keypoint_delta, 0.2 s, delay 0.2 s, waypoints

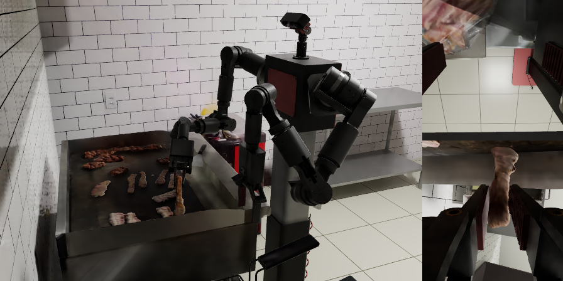R -120 644 1316, -1 35 -94, 99 10 3, 20. L 113 621 1048, -2 100 0, -35 -1 94, 86. Camera 756, 0 34 94, 100 0 0

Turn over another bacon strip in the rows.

R500533512504498500495496500 L501502501500499501500500501
